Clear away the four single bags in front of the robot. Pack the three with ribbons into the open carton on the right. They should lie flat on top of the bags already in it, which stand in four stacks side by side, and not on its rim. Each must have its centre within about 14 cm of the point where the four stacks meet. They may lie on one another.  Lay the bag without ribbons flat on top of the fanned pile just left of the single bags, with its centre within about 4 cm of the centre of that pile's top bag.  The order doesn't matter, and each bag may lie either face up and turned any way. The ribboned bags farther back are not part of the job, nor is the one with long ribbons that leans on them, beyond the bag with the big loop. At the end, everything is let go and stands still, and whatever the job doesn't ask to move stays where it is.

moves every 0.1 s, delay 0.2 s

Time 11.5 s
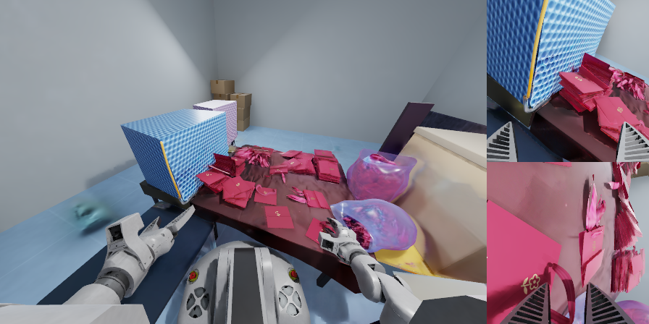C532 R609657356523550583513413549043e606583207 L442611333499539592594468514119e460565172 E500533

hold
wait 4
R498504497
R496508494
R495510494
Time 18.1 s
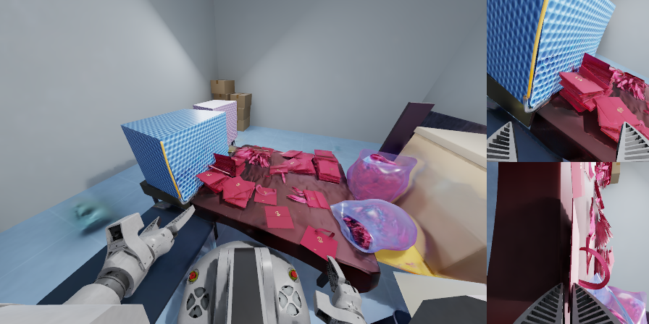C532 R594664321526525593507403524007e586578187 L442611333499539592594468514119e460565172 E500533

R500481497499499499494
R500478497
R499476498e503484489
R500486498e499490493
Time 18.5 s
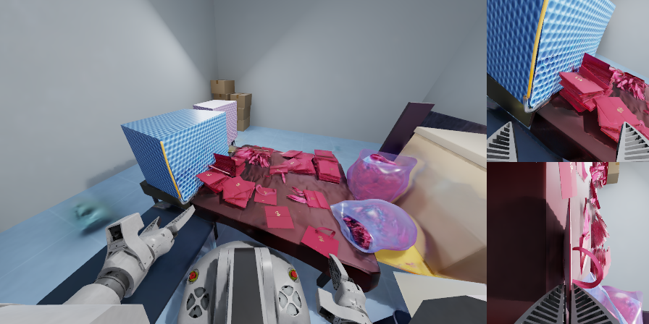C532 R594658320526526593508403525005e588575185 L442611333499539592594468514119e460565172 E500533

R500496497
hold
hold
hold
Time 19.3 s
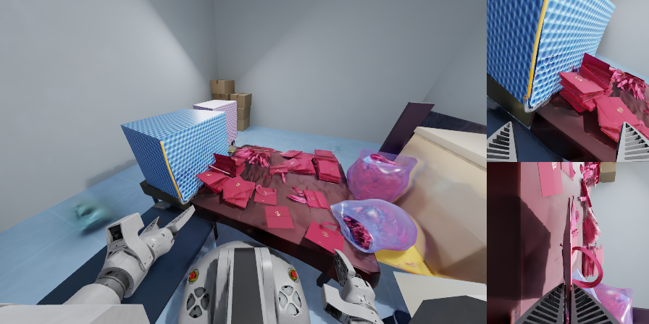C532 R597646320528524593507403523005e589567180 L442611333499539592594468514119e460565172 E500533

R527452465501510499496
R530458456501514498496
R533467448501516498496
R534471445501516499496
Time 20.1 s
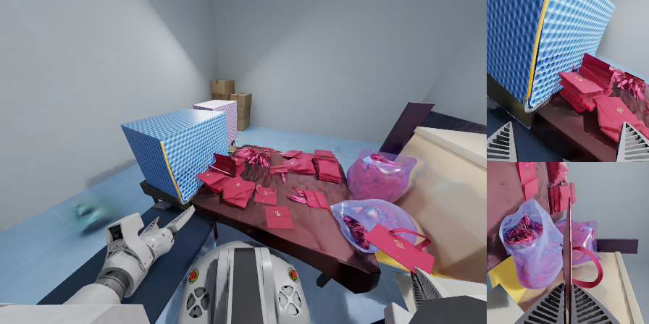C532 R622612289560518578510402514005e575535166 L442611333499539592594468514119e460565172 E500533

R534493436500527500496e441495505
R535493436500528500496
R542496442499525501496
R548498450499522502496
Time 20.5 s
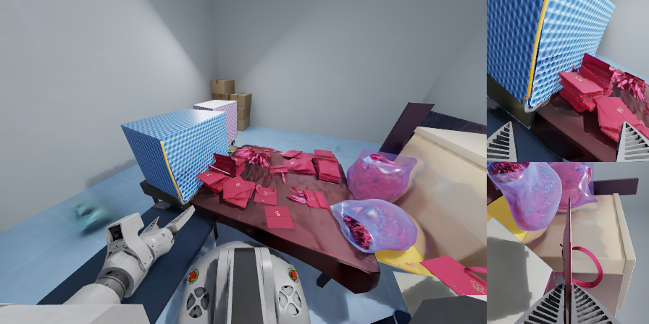C532 R636608265583518553515402510005e556530166 L442611333499539592594468514119e460565172 E500533

R552499456499520503496
R554500460500519503496
R554504463501516503496
R553508465501513503496
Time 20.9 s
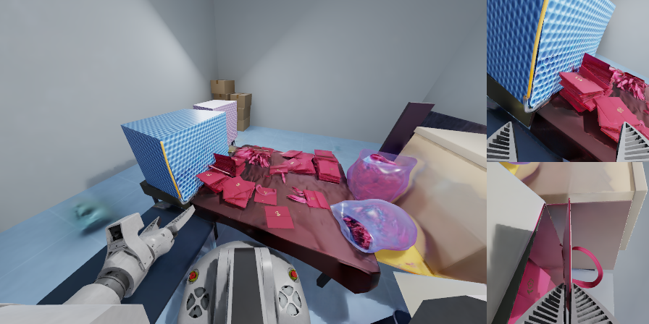C532 R657607246595521525520402507005e547536168 L442611333499539592594468514119e460565172 E500533

R554512466500510503496e521531502
R554515468500509504496e527528501
R555516471500508504496
R554517471501508503496
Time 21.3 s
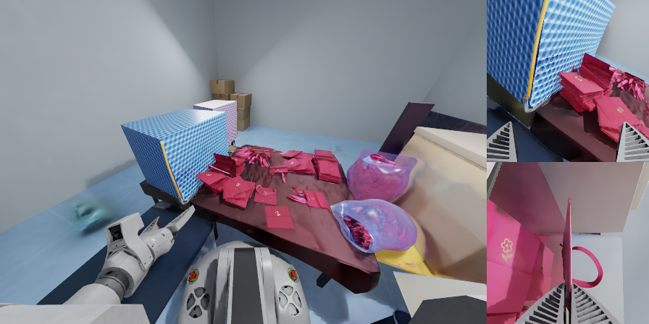C532 R681609231597524507524403503005e551549170 L442611333499539592594468514119e460565172 E500533

R539521482501505502496
R525525495
R517527501
R514527502
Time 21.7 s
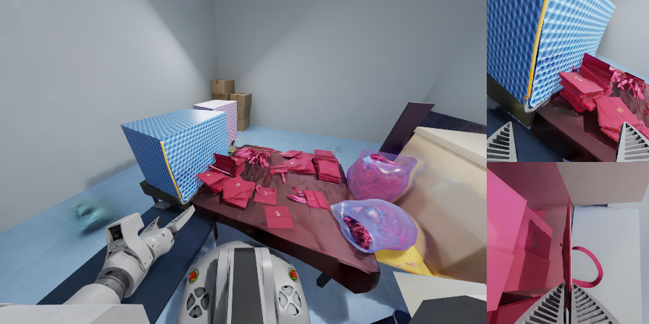C532 R700615221596527498527404501005e561559172 L442611333499539592594468514119e460565172 E500533

R507516503
R502506503
R500502503
R500502502
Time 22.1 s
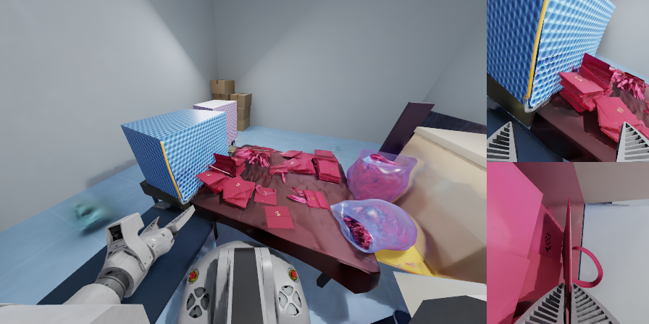C532 R705622221596527499528404501005e565564174 L442611333499539592594468514119e460565172 E500533

R500502502
R500502502
R500501501
R500501501
hold
R500501500500500500520
R499500500500500500520
R499500500500500500516
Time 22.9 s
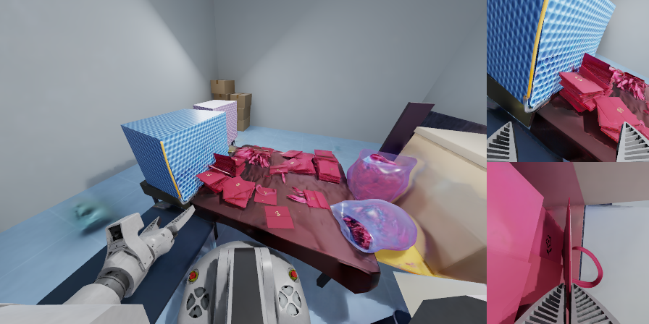C532 R705623222596528499528404500006e565565175 L442611333499539592594468514119e460565172 E500533

hold
hold
hold
hold
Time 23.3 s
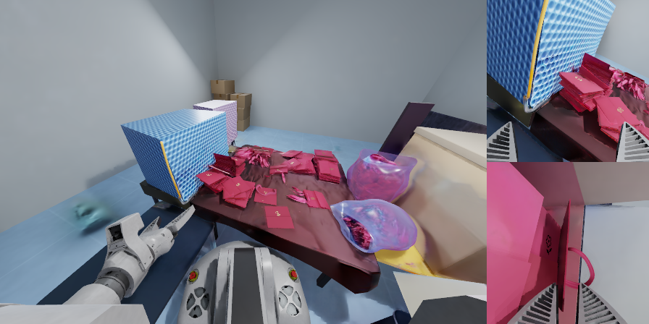C532 R705623222596528499528404500023e564564174 L442611333499539592594468514119e460565172 E500533

R489497500
R477494501
R473490498
R473489497
R485492496
R497495495
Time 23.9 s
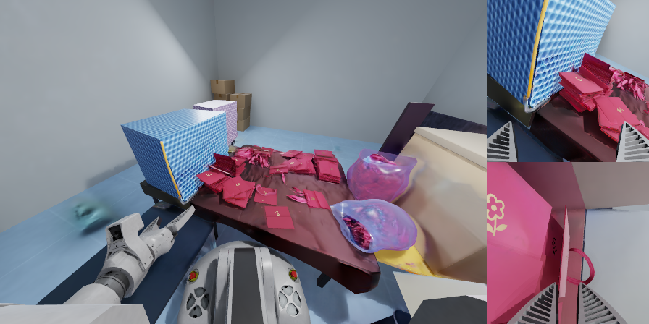C532 R696622223596528500528404499023e559562173 L442611333499539592594468514119e460565172 E500533

R501497497
R501497498
R501497498
R501497498
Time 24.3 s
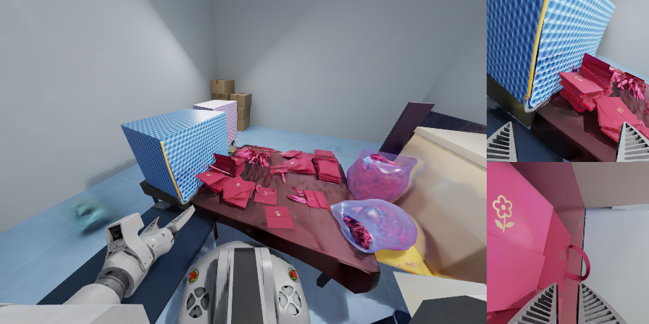C532 R693621222596528499528404500023e557560173 L442611333499539592594468514119e460565172 E500533

R501498499
hold
hold
hold
R485493523500497501500
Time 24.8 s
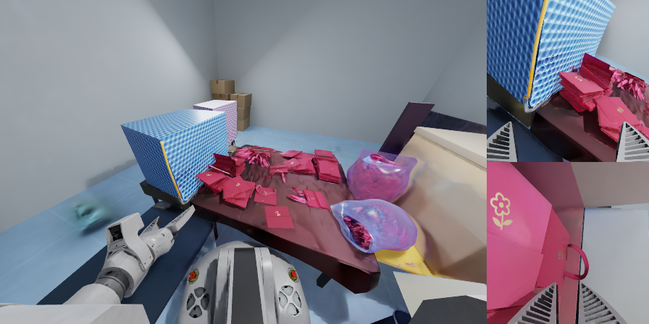C532 R693620222596528499528404500023e557559173 L442611333499539592594468514119e460565172 E500533

R469486546500494502500
R463482556500493502507
R463482556500492501507
R464483557500492501507
R464482558500492501500
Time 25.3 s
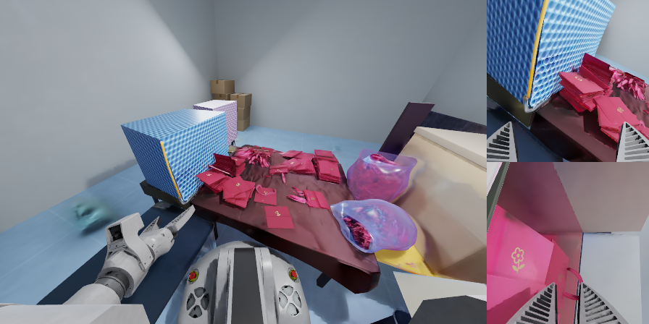C532 R681615238595530506529404503027e559558172 L442611333499539592594468514119e460565172 E500533

R468487564501487501505
R465497571501483503500e506512505
R470502574500480503505e514505502
R476506572500478503500
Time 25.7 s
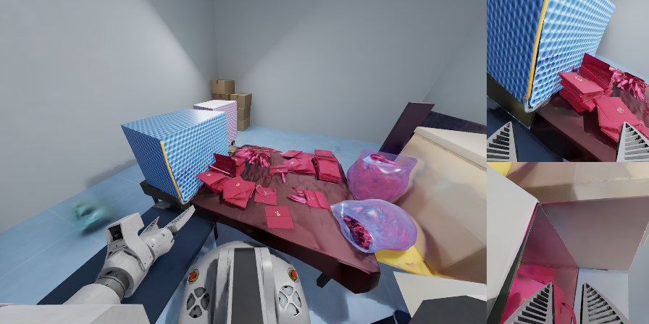C532 R667609261593530520529405508033e564560172 L442611333499539592594468514119e460565172 E500533

R476507571500477502500
R476508570499478502500
R471511567499477502505e515504503
R466511567499476502505e511502503
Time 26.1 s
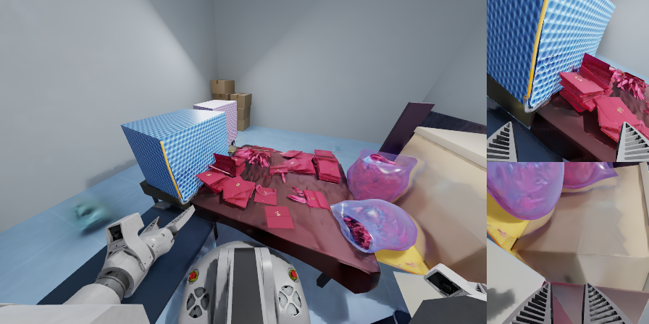C532 R656609288583532546528405517037e571561173 L442611333499539592594468514119e460565172 E500533

R459516557498479502500
R453518553497482502500
R448519549498483502500
R446519546498483501500
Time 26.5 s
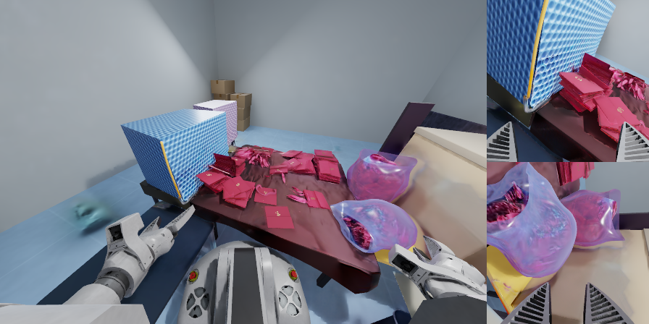C532 R641614312565535568523407527040e579563175 L442611333499539592594468514119e460565172 E500533

R444521544498483501500
R443520544498483501500
R443519544498483501500
R444518544498483501500
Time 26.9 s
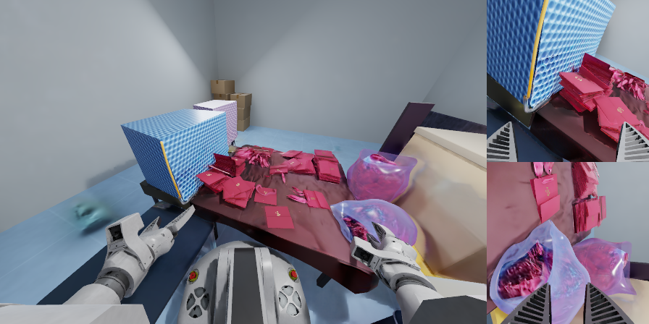C532 R619623329547539579518408535040e588569182 L442611333499539592594468514119e460565172 E500533

R444518544498483501500
R444518544498483501500
R444517544499483500500
R444518544499483500500
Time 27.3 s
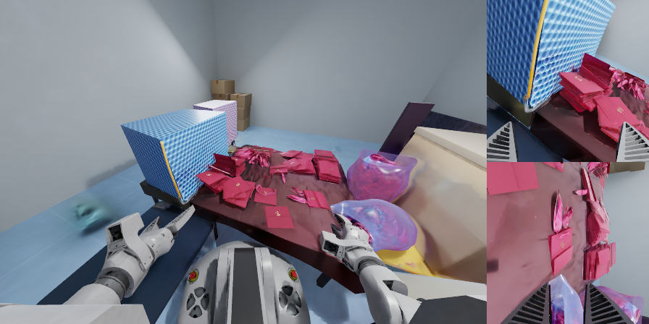C532 R597632344527543586511410542040e594578192 L442611333499539592594468514119e460565172 E500533

R444519544498483501500
R444518544498483501500
R445517543498483501500
R445518543498483501500
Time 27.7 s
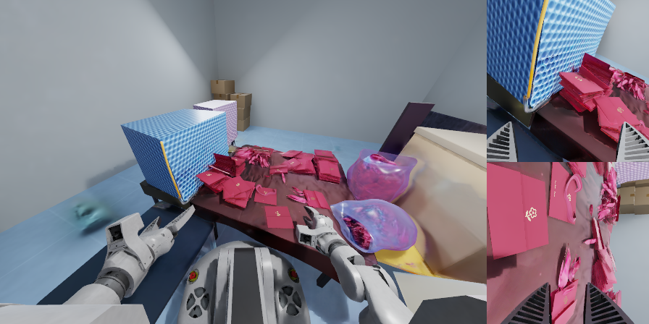C532 R574640360506546589501411546040e598588206 L442611333499539592594468514119e460565172 E500533

R456520539498487501500
R468523536499491501500
R481527529499495500500
R491528523
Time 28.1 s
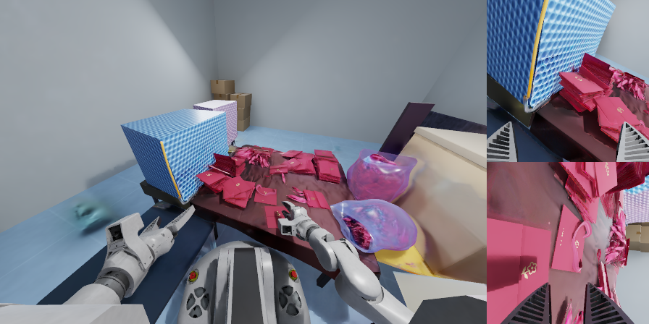C532 R554649374488549586492413548040e598596222 L442611333499539592594468514119e460565172 E500533

R496516513
R497505505
R496501501
R496501499
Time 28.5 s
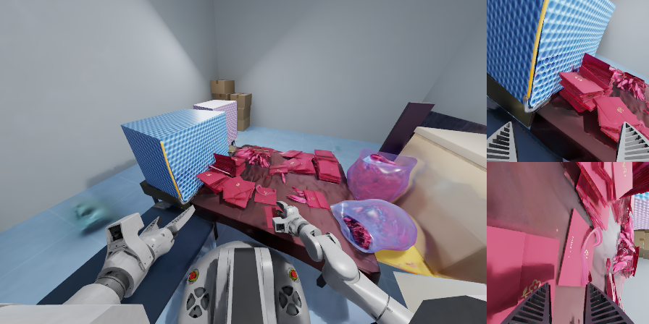C532 R551658381486549586490413548040e595600230 L442611333499539592594468514119e460565172 E500533

R496501499
R496502499
R497501500
hold
hold
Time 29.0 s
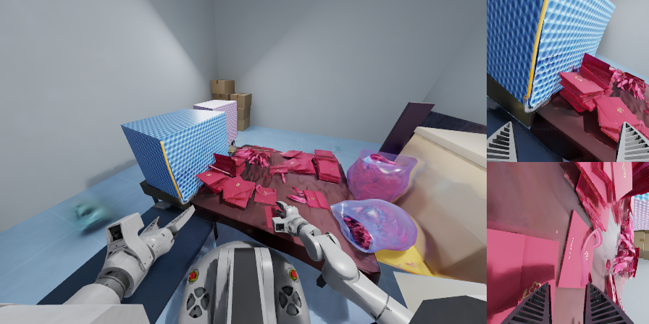C532 R551658381486550586490413549040e594600230 L442611333499539592594468514119e460565172 E500533

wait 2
R498504500499500500500
R497508500
R499509499
R501507499
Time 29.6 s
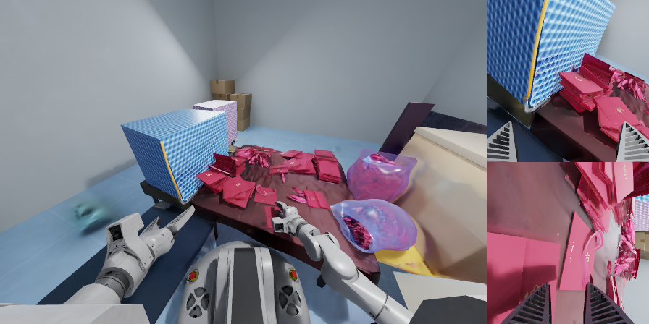C532 R550659381485550585490414549040e594601230 L442611333499539592594468514119e460565172 E500533

R502506498
R501506496
R502506492
R503505490
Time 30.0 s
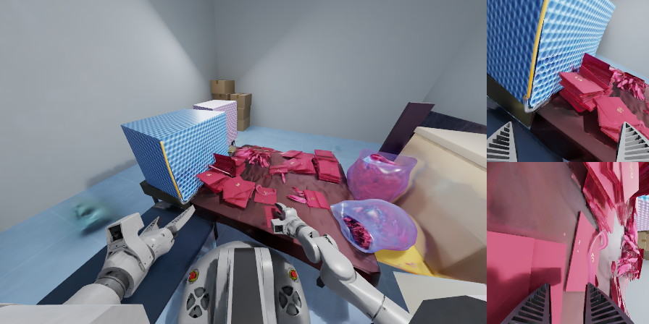C532 R550662381485550585490413549040e594601230 L442611333499539592594468514119e460565172 E500533

R505504485
R506504481
R508504475
R510504471
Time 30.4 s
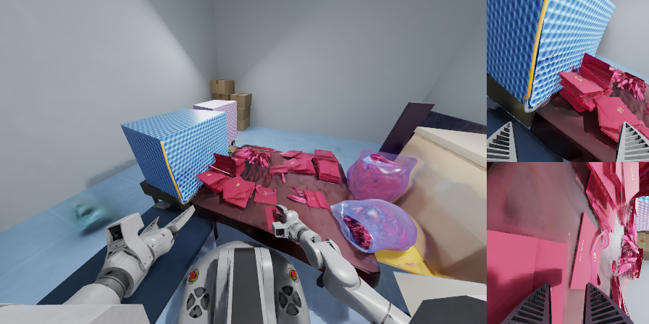C532 R551662377485549586490413548040e595599227 L442611333499539592594468514119e460565172 E500533

R511504467
R513505465
R513505463
R513505462
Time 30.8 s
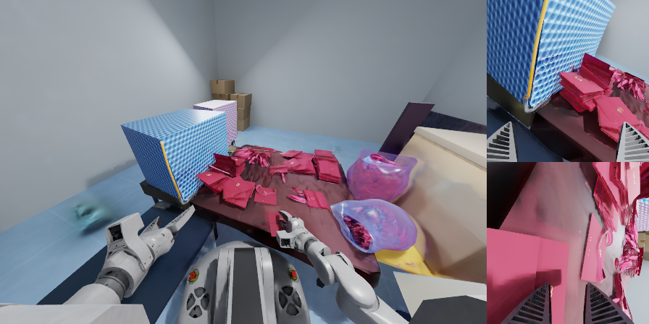C532 R554662367485549586490413548040e598595218 L442611333499539592594468514119e460565172 E500533

R510504470
R508504477
R506504487
R505504494
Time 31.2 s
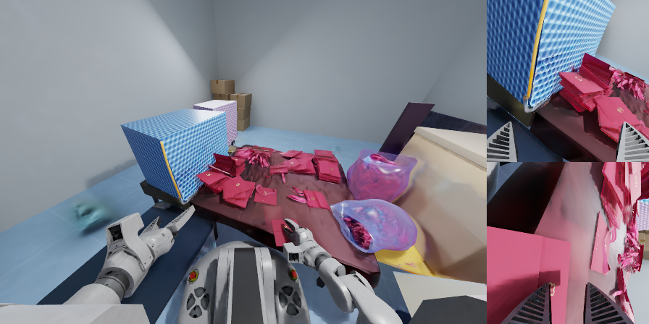C532 R558662355485549586490413548040e601588209 L442611333499539592594468514119e460565172 E500533

R504504497
R504504497
R504504497
R504504498
R504504498
R504504497
R503503498
R503503498
R504503498
R504503498
R503503498
R503503498
R503503498
R503503499
R503503499
R502503498
R502503498
R503493497
R502482496
R496483480505500501500
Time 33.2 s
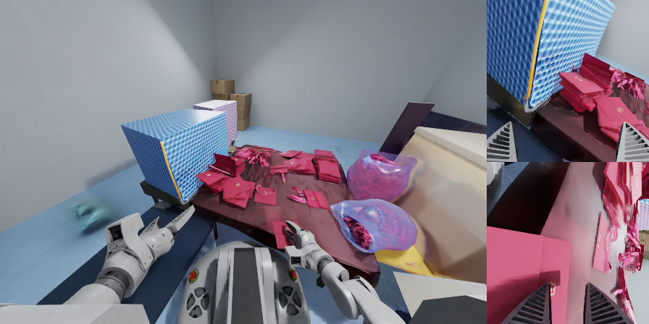C532 R559662353485550585490413549040e602586207 L442611333499539592594468514119e460565172 E500533

R491489463511500502500
R489499451511501502500
R488503449511501501500
R489501451511501501500
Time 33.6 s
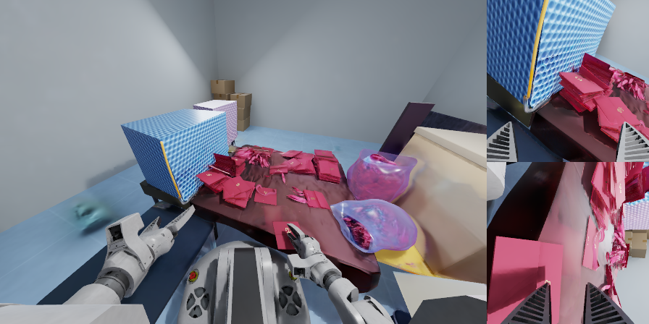C532 R557657344485541590493409541040e601581199 L442611333499539592594468514119e460565172 E500533

R490501451511501501500
R493500471507500501500
R497501490
R498497501
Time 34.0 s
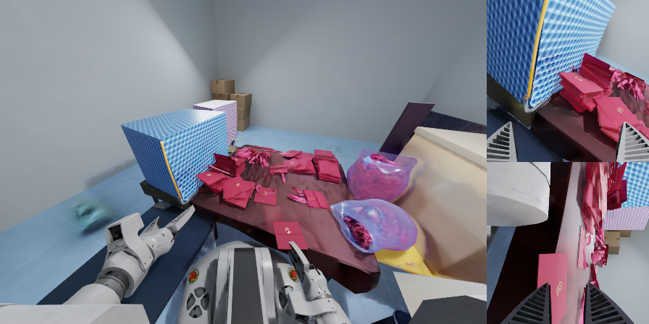C532 R554658325485527595495404527040e595575189 L442611333499539592594468514119e460565172 E500533

R498497501
R498496502
R498496502
R499497501
R499497501
R499498501
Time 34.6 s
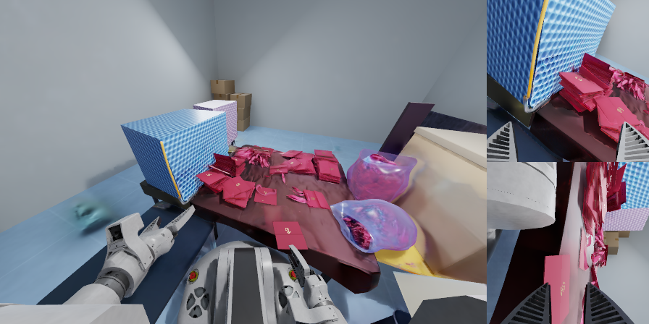C532 R553658324485527595496404526040e594575188 L442611333499539592594468514119e460565172 E500533

hold
hold
hold
hold
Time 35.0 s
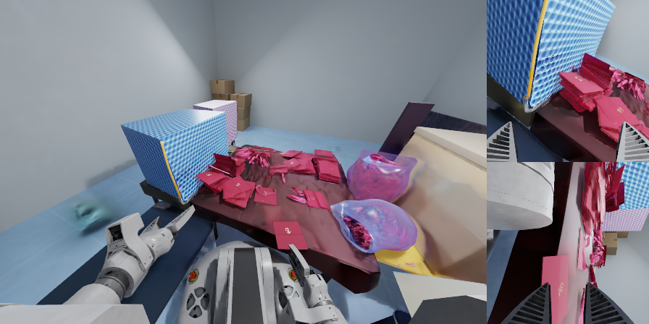C532 R553657324485526595496403526040e594575188 L442611333499539592594468514119e460565172 E500533

R496500502500499500500
R491500505500497500500
R493509504
R496518501
R499522500
R500522501
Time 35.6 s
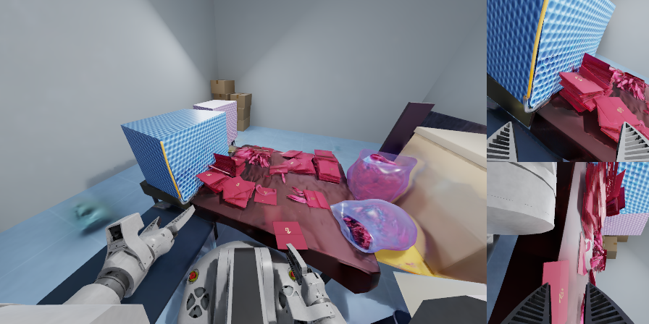C532 R551659325482526595495403525040e594577190 L442611333499539592594468514119e460565172 E500533

R500516503
R500510506
R498505515
R496504523
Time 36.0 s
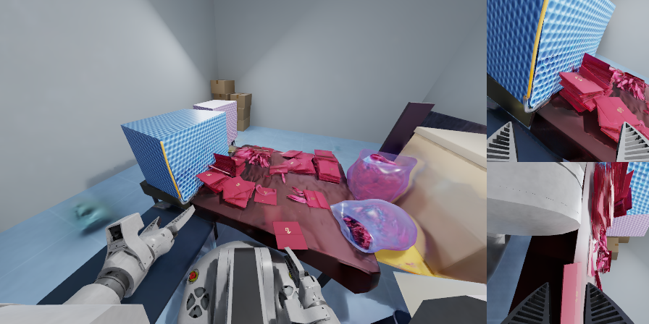C532 R551666326482526595494403525040e591581192 L442611333499539592594468514119e460565172 E500533

R496503528499501500495
R495502528499501500495
R497494518500500500461
R500489507501500500464
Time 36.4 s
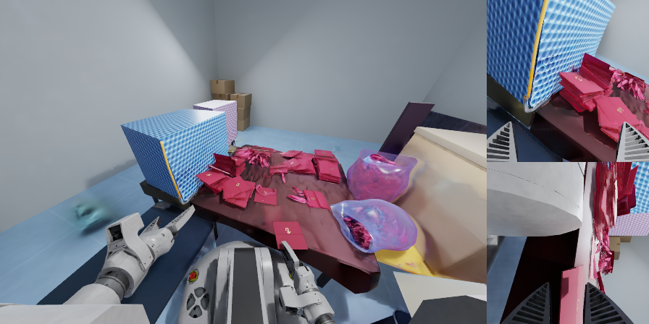C532 R549668334482527595495404526037e590585196 L442611333499539592594468514119e460565172 E500533

R502490501500500500486
R503495498499501500494
R503490497499501499495
R503483497
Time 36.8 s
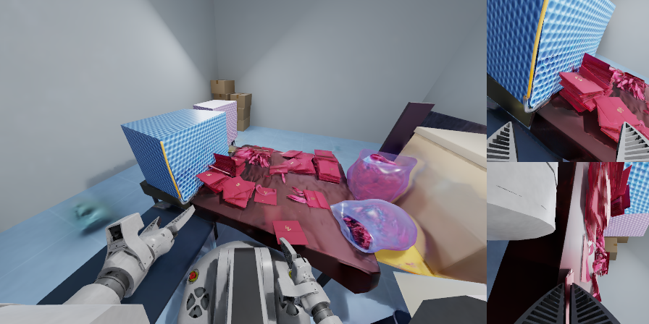C532 R548663338482525595495403525005e590586197 L442611333499539592594468514119e460565172 E500533

R502478498
R502478498
R502487498
R502497498
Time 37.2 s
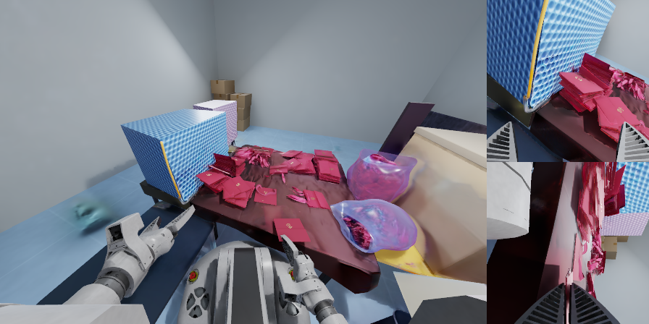C532 R548656338482526595495403525004e592583195 L442611333499539592594468514119e460565172 E500533

R502501499
R502501500
R503501500
R503501499
R502501499
hold
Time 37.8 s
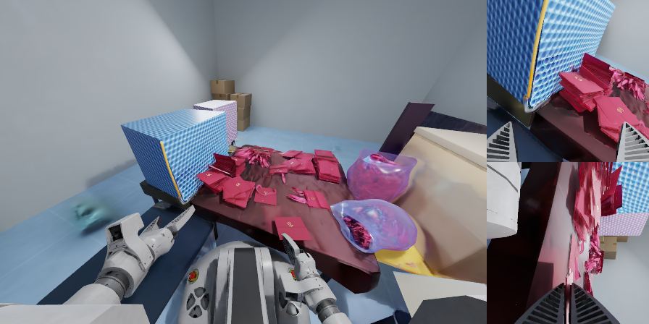C532 R548654337482526595495403526004e593581194 L442611333499539592594468514119e460565172 E500533

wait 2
R485484516500498500496
R470467531500497500496
R461457540501496501496
R461457542501497501496
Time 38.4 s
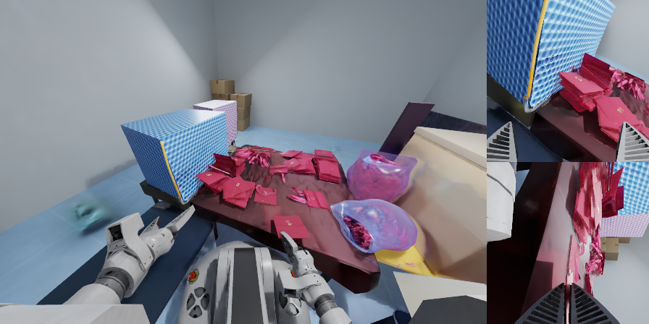C532 R545651340481528594494404527004e593583195 L442611333499539592594468514119e460565172 E500533

R459463545502496501496
R458469548502496501496
R453478550502495500496
R451485551502495501496
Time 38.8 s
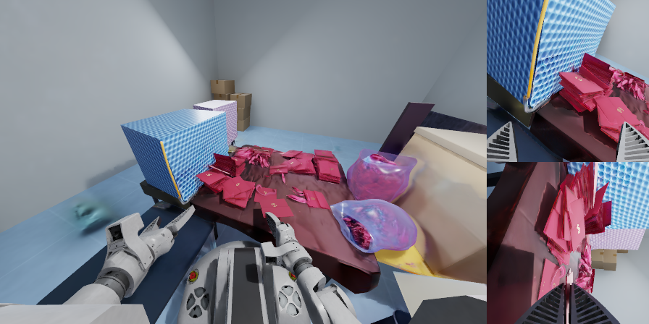C532 R528638356476528593493404527004e589592205 L442611333499539592594468514119e460565172 E500533

R451490552502495501496
R450492552502495500496
R449493551502495500496
R449493551501495501496
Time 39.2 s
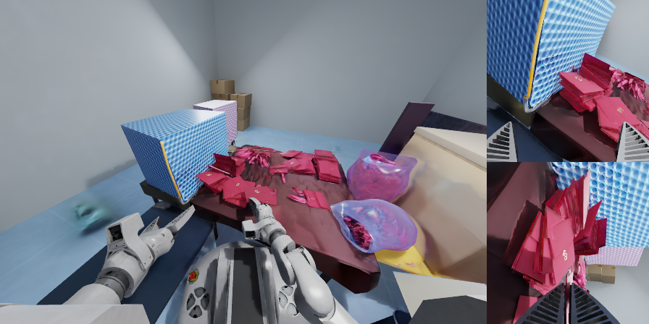C532 R509635374470528591491404526004e578603222 L442611333499539592594468514119e460565172 E500533

R450496551501494501496
R449499550501494501496
R464504535501496500496
R478508522
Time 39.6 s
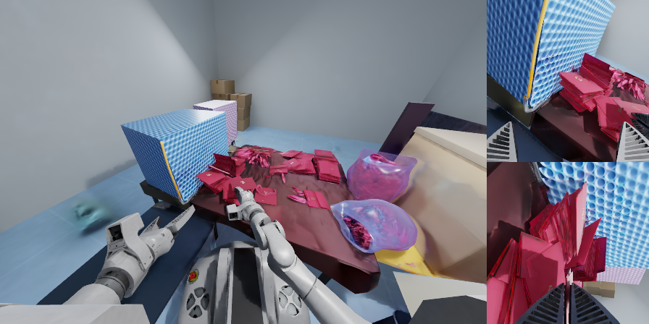C532 R490636393464528589489404525004e565608242 L442611333499539592594468514119e460565172 E500533

R487516512
R490520508
R493512504
R494503500
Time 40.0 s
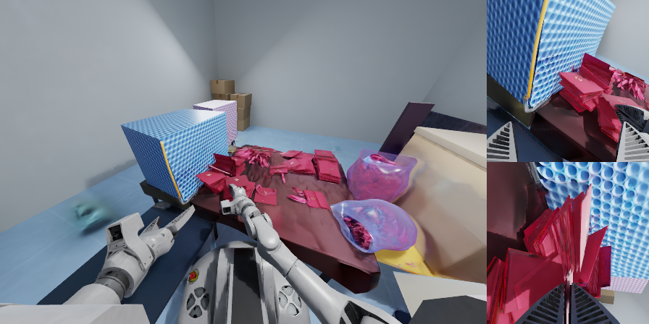C532 R483641401463527589488404524004e558608252 L442611333499539592594468514119e460565172 E500533

R494498499
R494499499
R494499499
R495499499
R496499499
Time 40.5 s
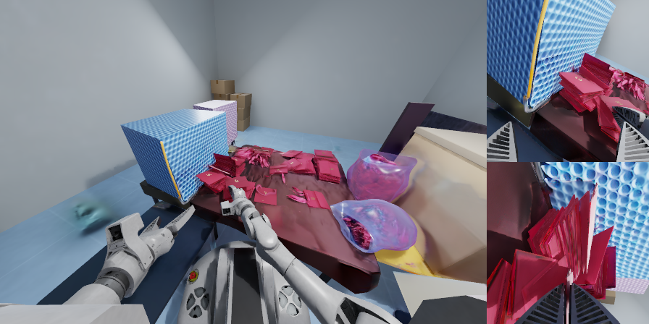C532 R482643402463527589488404524004e557608253 L442611333499539592594468514119e460565172 E500533

R497499499
R498499499
hold
hold
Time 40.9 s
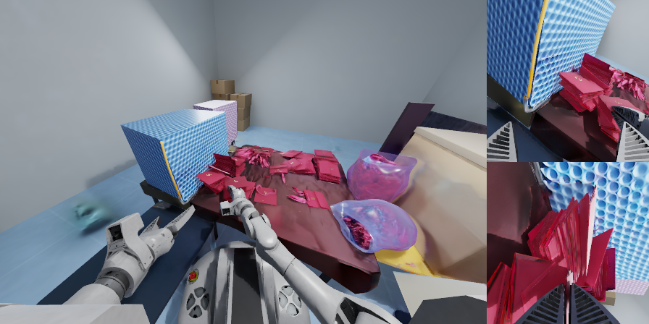C532 R482643402462527589489404524004e557608253 L442611333499539592594468514119e460565172 E500533

R499500500500500501520
R500500500500500501520
R501500500500500500516
R502501501
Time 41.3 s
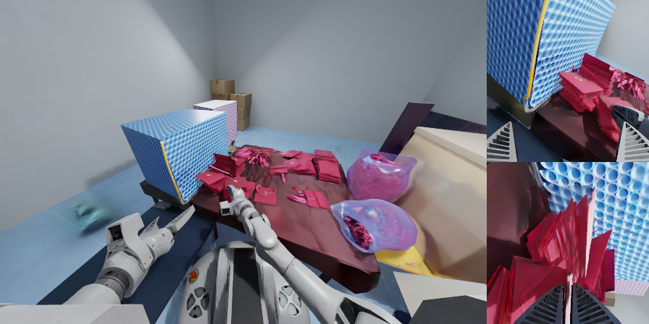C532 R481643402461526588489404524014e557608253 L442611333499539592594468514119e460565172 E500533

R502501501
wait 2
R506497490
R510494479
R512495473
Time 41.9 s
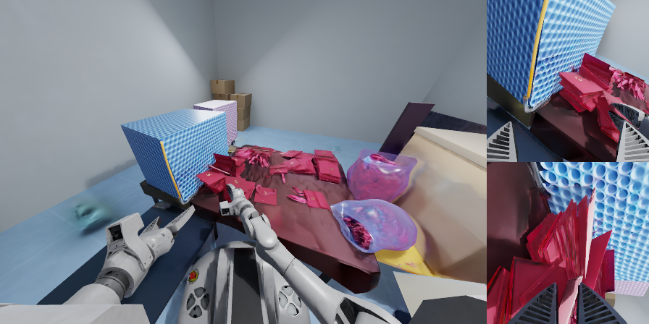C532 R481642401461526588489404524023e558608252 L442611333499539592594468514119e460565172 E500533

R514496473
R510498484
R505501494
R504500500
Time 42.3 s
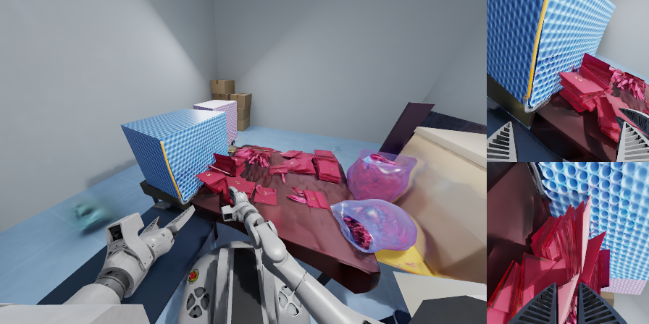C532 R484640392461526588490403524023e562608245 L442611333499539592594468514119e460565172 E500533

R503500501
R503500501
R503500501
R502500500
hold
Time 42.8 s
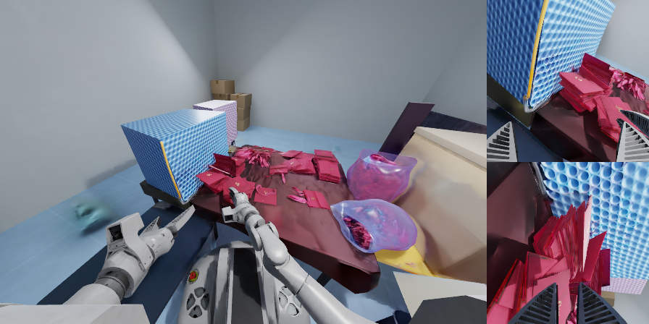C532 R485640391461526588490404524023e563608243 L442611333499539592594468514119e460565172 E500533

hold
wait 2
R525496488498503499506
R550493475496505498506
R563497474495506498510
